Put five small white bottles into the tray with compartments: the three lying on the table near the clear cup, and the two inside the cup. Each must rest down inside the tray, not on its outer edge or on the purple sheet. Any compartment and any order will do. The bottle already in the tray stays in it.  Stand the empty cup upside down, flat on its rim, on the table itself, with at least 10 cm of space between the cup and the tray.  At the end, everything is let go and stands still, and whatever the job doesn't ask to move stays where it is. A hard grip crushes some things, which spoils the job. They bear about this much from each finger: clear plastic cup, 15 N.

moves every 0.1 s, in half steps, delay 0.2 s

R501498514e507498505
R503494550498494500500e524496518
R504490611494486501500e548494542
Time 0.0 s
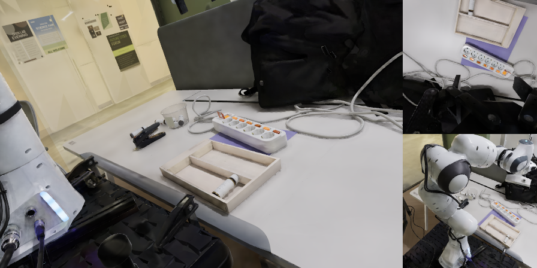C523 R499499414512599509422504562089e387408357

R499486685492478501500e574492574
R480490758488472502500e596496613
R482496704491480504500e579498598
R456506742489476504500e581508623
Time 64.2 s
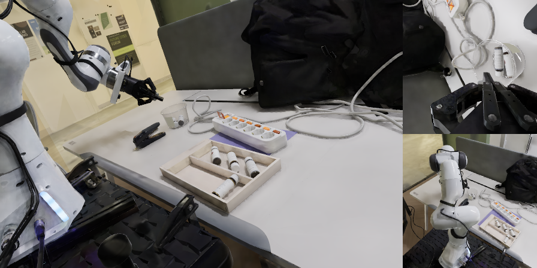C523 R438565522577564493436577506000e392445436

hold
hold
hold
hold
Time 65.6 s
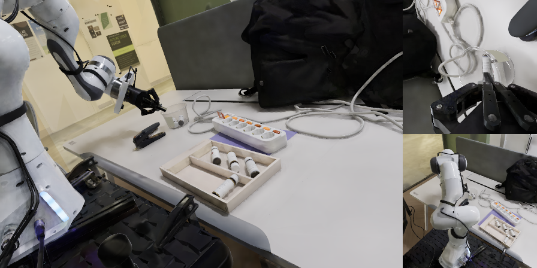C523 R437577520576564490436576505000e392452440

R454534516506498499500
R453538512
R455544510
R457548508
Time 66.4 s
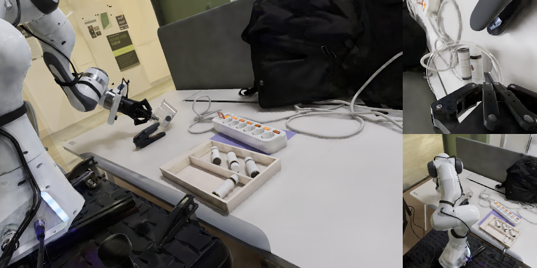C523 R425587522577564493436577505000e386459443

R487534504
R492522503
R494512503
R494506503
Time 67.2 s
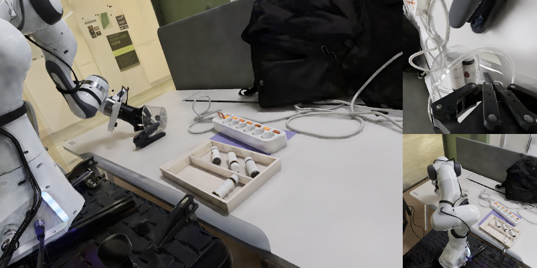C523 R422592523577564493436577506000e385464445

R486488501
R468472504
R442444506500500502500
R422420506501500504500
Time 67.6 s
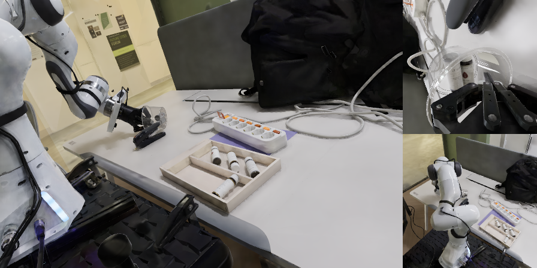C523 R421592523576564493436577507000e385464445

R429412503501498518500
R445412500502496532500
R468418492500496543500
R483424487501494551500
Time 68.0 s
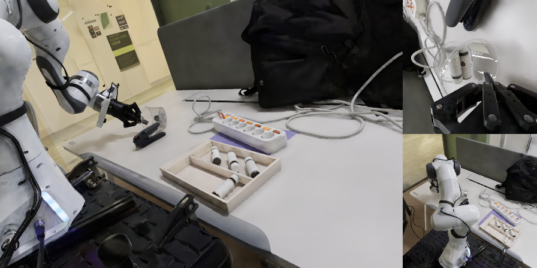C523 R409583526572569493432572510000e385459443

R492430481501492553500
R494432477502492555500
R499438474504490554540
R506442475503490552540
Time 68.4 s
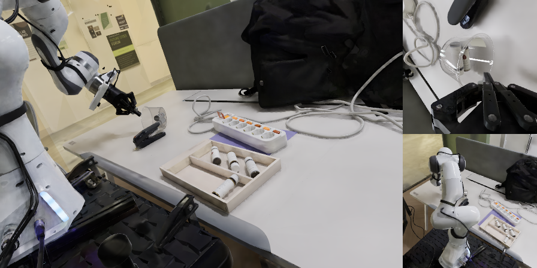C523 R408574528552585494416553512000e393447437

R526448473505490552540
R544456472505490552540
R558462471507490550540
R560468473508490545540
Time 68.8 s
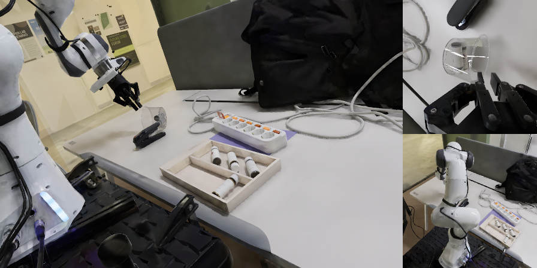C523 R411567527527596495405528513029e405439431

R546474475508492535540
R535478477507492529540
R523482482506490523534
R518482485506490521525
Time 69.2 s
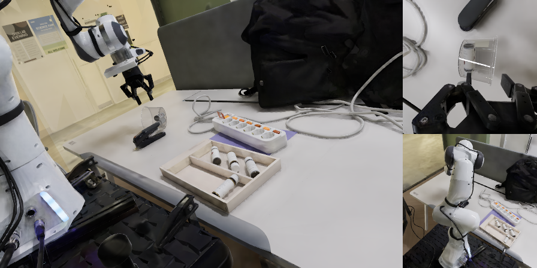C523 R421564525506600498401506514064e416436425

R518484487507492517516
R516488487506492513507
R510492488506492509500
R508494488505492507500
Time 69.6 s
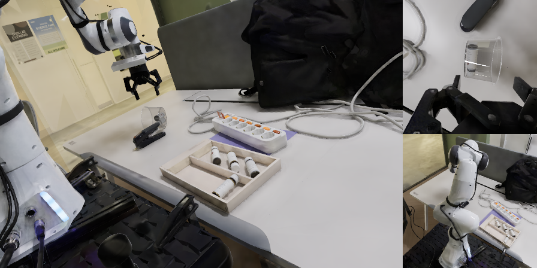C523 R424562524496600499401496513089e421436423

R508494490503494508500
R512494490504494509500
R514494489504494509500
R510498490503494508500
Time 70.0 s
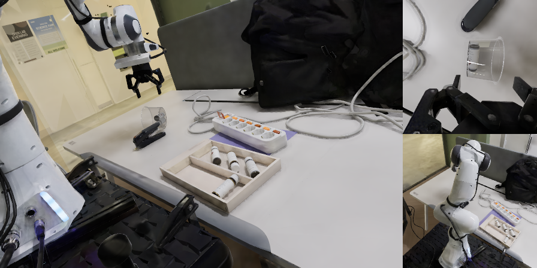C523 R426561524491600500401491513089e423436421

R504500491503492504500
R499502492502492502500
R497502492502492500500
R497502492502494500500
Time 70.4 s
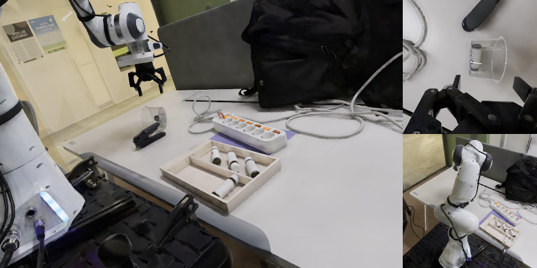C523 R428560524488599501402488513089e424436420

R499502492
R501500494
R503498495
R506496497
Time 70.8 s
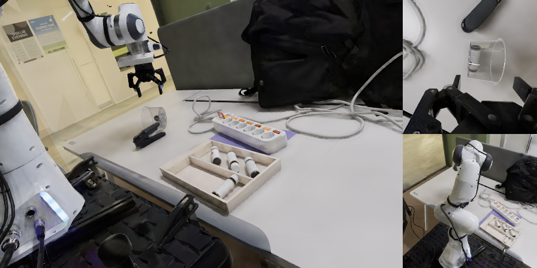C523 R427561523488599501401488510089e424435420

R506494497
R504494497
R504496497
hold
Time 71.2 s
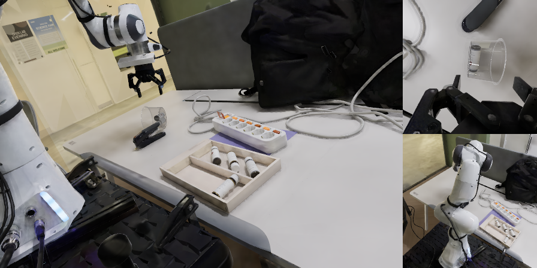C523 R427561523488599502401488510089e424435420

hold
hold
hold
hold
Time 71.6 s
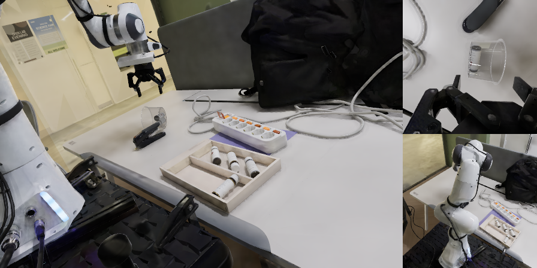C523 R427560522488599502401488510089e424435419

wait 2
R489508496500506500500
R480516489500514500500
R479534487498514500500
R482550489498512498500
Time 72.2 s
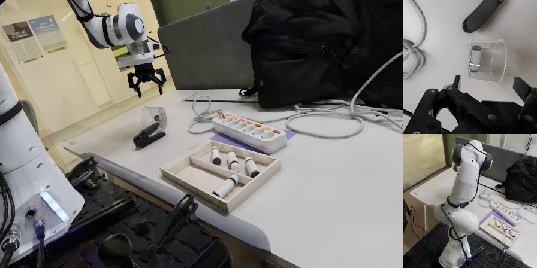C523 R427561522488599502401488511089e424435420

R485562495498508498500
R486572502500506500500
R491560508
R494560509
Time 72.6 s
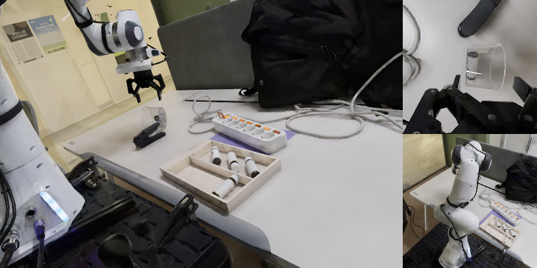C523 R424568520488599502402488514089e423436421

R496554511
R496548511
R496544513
R496540513
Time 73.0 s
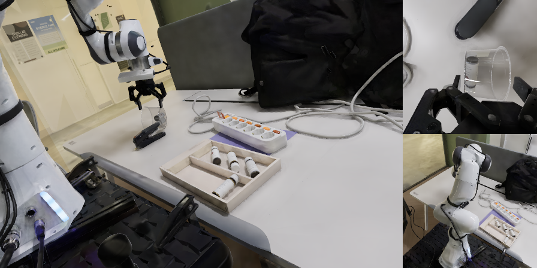C523 R423575520487599502402487514089e424439424

R499530514
R499528514499504496489
R501526516499504496489
R499528516499504496491
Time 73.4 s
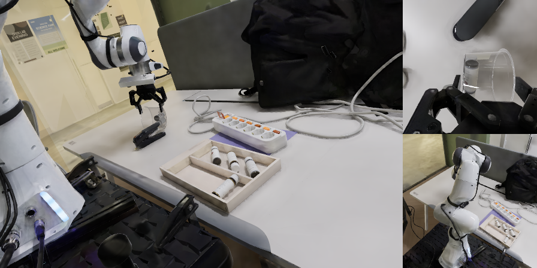C523 R422578519487599502402487514086e425441425

R499530516
R499532516
R499534516
R501528516
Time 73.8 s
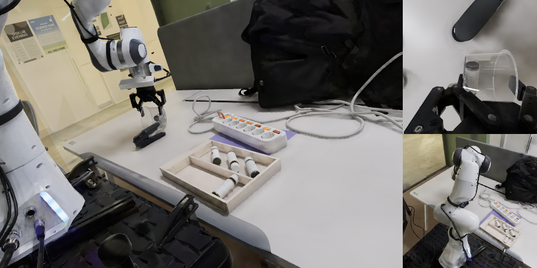C523 R422580519487599502402487515077e424442426

R501522518
R501518518
R503514518
R503514516
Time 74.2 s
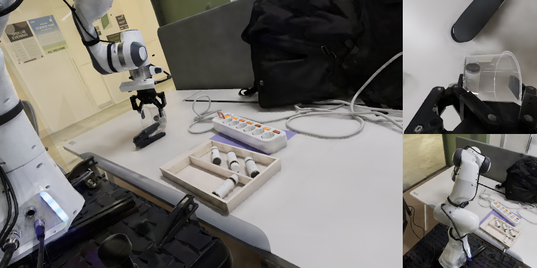C523 R421582519487599502402487515077e425443427

R503514516
R500514512
R499510508
R499506504
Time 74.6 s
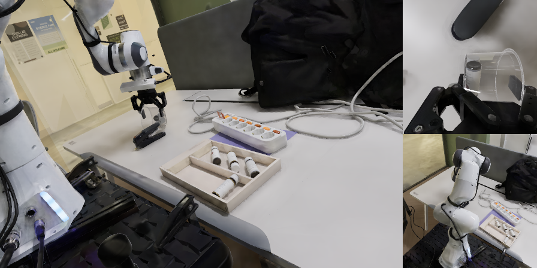C523 R422583521489599503402488516077e425444427

hold
R497504496
R497504494
R497504494
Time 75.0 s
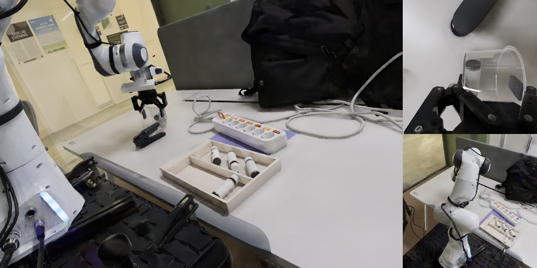C523 R422583522489599503402489516078e425445428

R497502494
R499498494
R497498494
R497496494498500498500
R495494495497500494500
R493492495496500491500
R491490497496500487500
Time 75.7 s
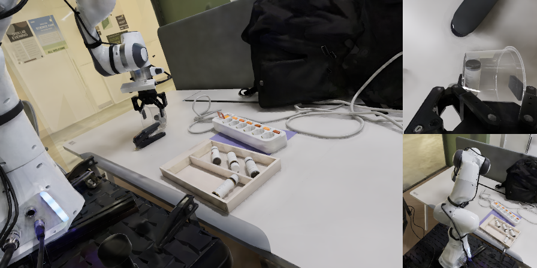C523 R422583522490599503402489516078e425445428

R491488497497500482500
R491484496496500480500
R493482493496500478500
R492480491496500478500
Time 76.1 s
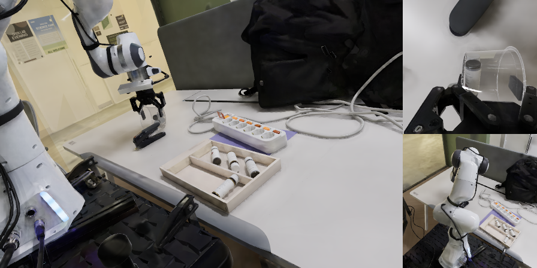C523 R420583523496600501401496516078e421445430

R494480491496500480500
R494480491496500480500
R496480491494500481500
R496480491494500481500
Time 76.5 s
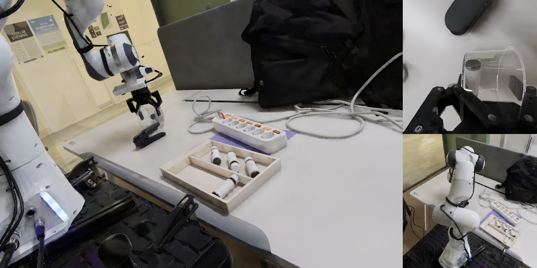C523 R419582523505600500401505516078e416444431

R496480491496500480500
R496482491496502478500
R496482491496502478500
R496482491495502474500
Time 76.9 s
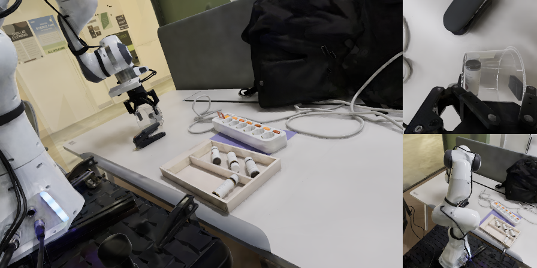C523 R417582523514599498402514516078e411443433

R496482491495500472500
R496484491495500470500
R496484491494500469500
R501486492495502470500
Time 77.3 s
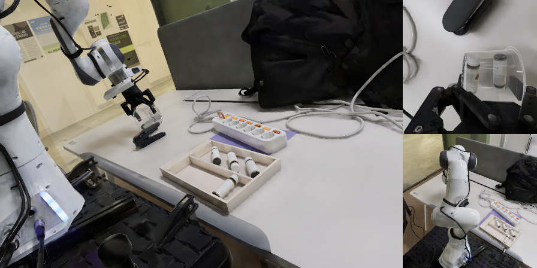C523 R416581523527596496405527515078e404443434

R503488495495502470500
R510490498497502474500
R518494501498500478500
R524496500499500484500
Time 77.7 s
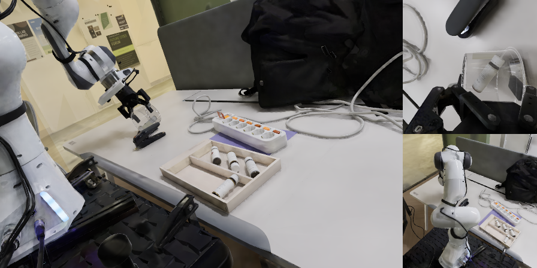C523 R415580522541591493410541514078e398444435

R530496497498500488500
R538498495499502492500
R539498493
R543498492
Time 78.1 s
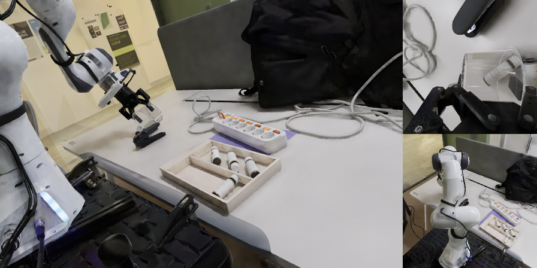C523 R418580522547588493413548514078e396445436

R543498490500500502500
R545502490501500508500
R547504489500498512500
R547508489502496520500
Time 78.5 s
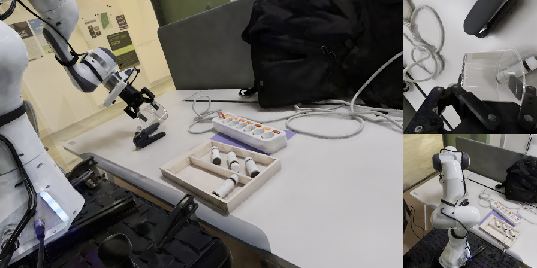C523 R424580521549587492415549516078e397445436

R544508486503494526500
R539508481504494534500
R532508476503496540500
R529506470504496544500
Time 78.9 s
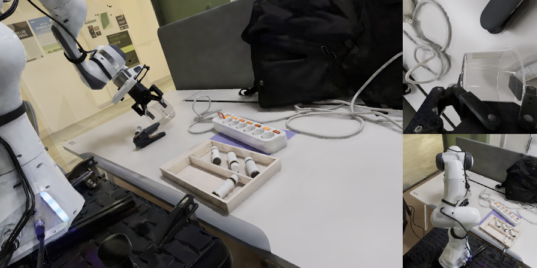C523 R433580522543590494412544516078e403445435

R529506470504496546500
R527510469504496544500
R523508471504496542500
R510504476504496532500
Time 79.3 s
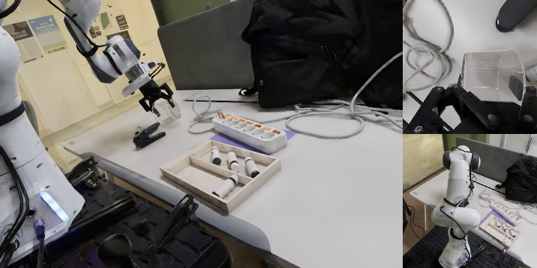C523 R440581521526596496405526518078e413444432

R505504481505494530500
R500504488505494530500
R494504491505494526500
R497504492507496527500
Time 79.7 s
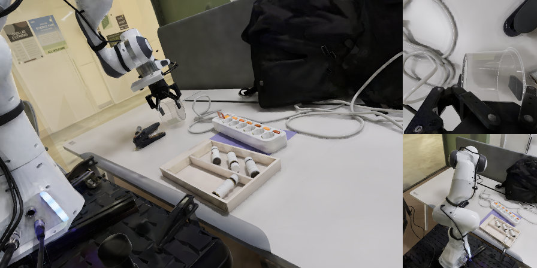C523 R444582519514599497403514518078e421444429

R499504494507496527500
R497502496507496525500
R500502498507496525500
R500502500507494525500
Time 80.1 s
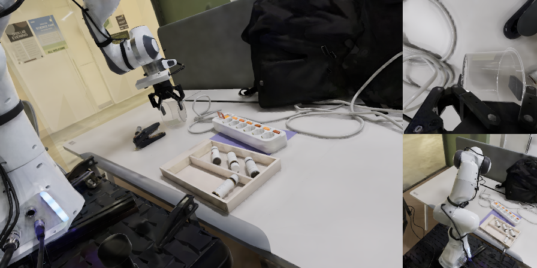C523 R445582517503600498402504518078e427445427

R498502502506494521500
R498500502506496519500
R494500503504496513500
R492498503504496509500
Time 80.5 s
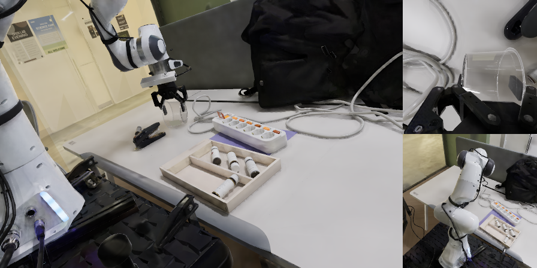C523 R446583517495600500402495518078e431446425

R492496503503496508500
R492494501503496508500
R500500500500500500500
R500500500
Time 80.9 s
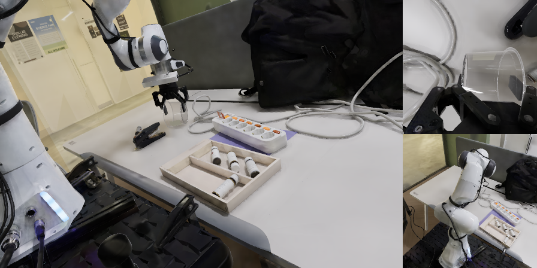C523 R447583517494600501402494518078e432447425

hold
hold
hold
hold
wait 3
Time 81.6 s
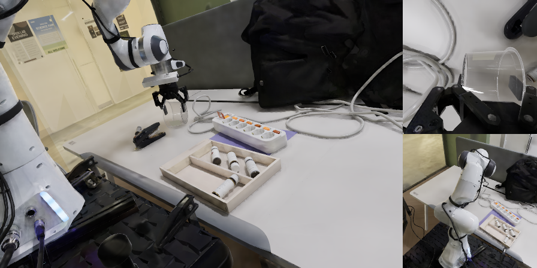C523 R447583517494600501402494518078e432447425

R500500498500500500511
R500500498500500500511
R500500498500500500509
R502494502
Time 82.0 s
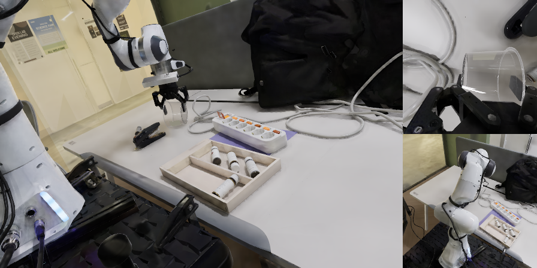C523 R446584517494600500402494518088e432447425

R503490504
R503488504
R503490504
R502490502
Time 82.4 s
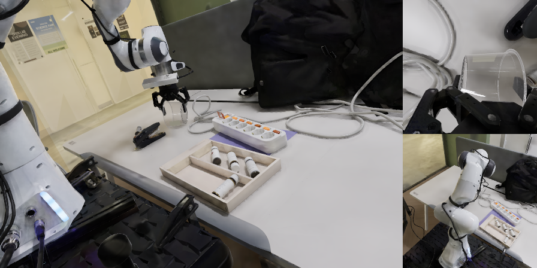C523 R446585517494600500402494518089e432447426

R502492500
R500494498
R501476496
R501458496
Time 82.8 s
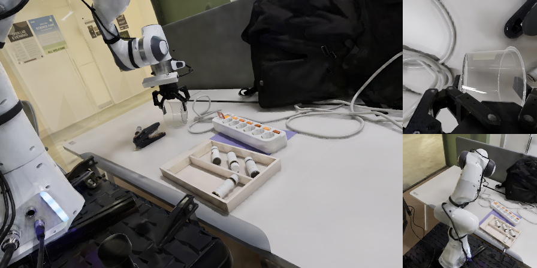C523 R447584518494600501402494518089e432446425

R503422493
R502394487
R477382486
R453384486
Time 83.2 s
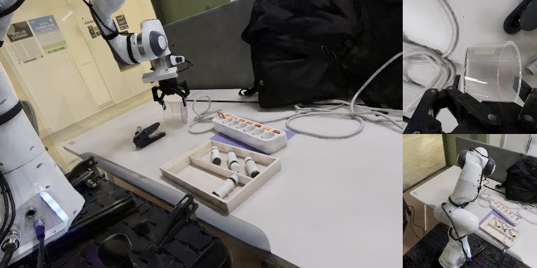C523 R448576520495600502402495518089e430443423

R425420487496498499500
R406454488
R403482489
R401496492495502497500
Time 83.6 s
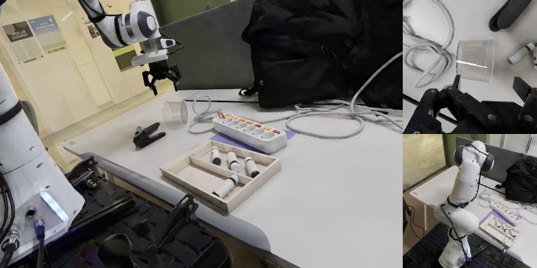C523 R441560521495600502401495516089e425435420

R404496495495502497500
R411494500497504494500
R419492500499504494500
R433492500499504492500
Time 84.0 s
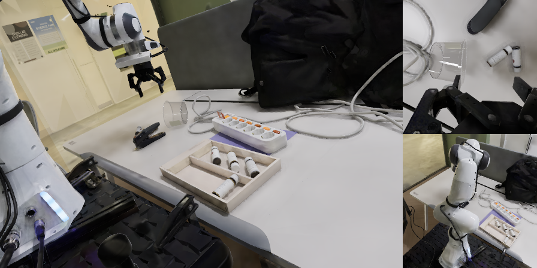C523 R425560522495600501401495515089e419433420

R447494497499502492500
R461496497499502492500
R469498496499502494500
R482500493499504494500
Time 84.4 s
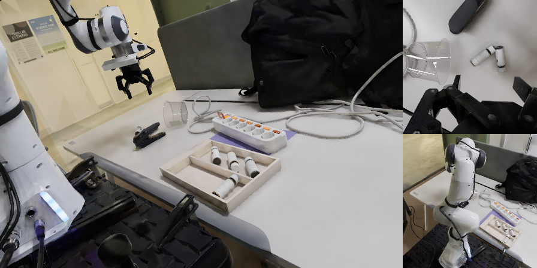C523 R415559524497600501401497515089e415432421

R486500492499504494500
R487500494499504494500
R485498495499502494500
R483498495499502494500
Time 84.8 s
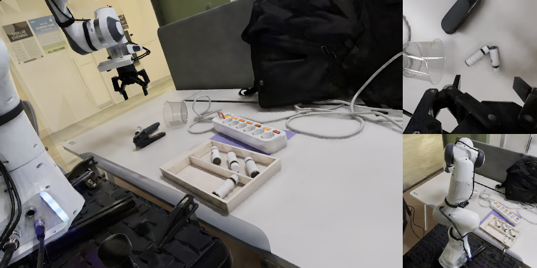C523 R412559524497600501401497515089e414432421

R483498495499502494500
R485498495499504494500
R491498494499504494500
R497500492499504494500
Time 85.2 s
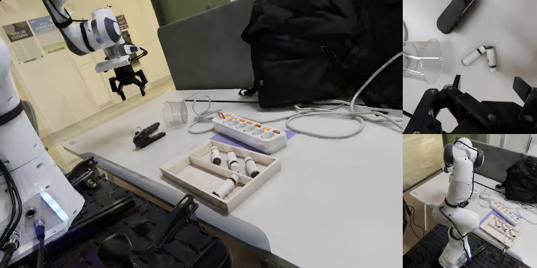C523 R409558524497600501401497515089e413431422

R503500491499502494500
R504500491
R504500491
R503500491
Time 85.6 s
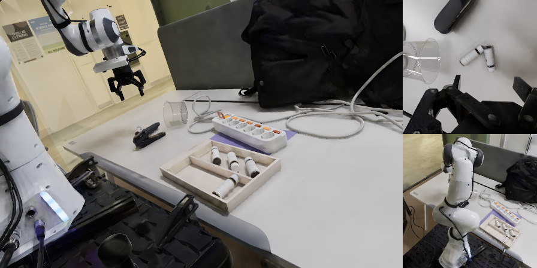C523 R408558524498600501401498515089e412431422

R501500492
R501498494
R503498495
R504498497
